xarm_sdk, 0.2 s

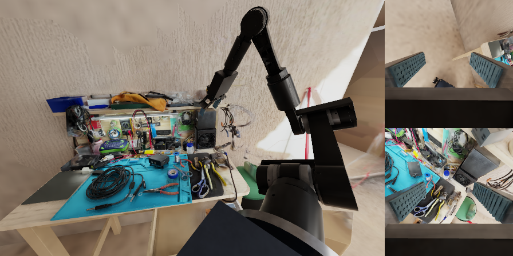R 420 -529 338, 53 -23 -82, -10 -97 20, 84. L 351 499 302, 55 1 -83, 50 -81 32, 83. Base. Head -48 22. Camera 81 -35 486, 62 -69 -37, -75 -67 -1
right.set_servo_cartesian([420.5, -529.1, 337.5, 166.1, -32.8, 1.6])
right.set_gripper_position(850)
left.set_servo_cartesian([351.3, 498.6, 301.6, 158.8, -26.8, 41.5])
left.set_gripper_position(832)
base.move(0.0, 0.0, 0.0)
head.move(-48.5, 21.9)

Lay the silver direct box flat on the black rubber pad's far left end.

right.set_servo_cartesian([448.5, -542.1, 349.0, 170.2, -33.4, -14.4])
left.set_servo_cartesian([351.3, 498.5, 301.5, 158.9, -26.8, 41.5])
base.move(-0.2, 0.0, 0.0)
head.move(-48.4, 21.9)
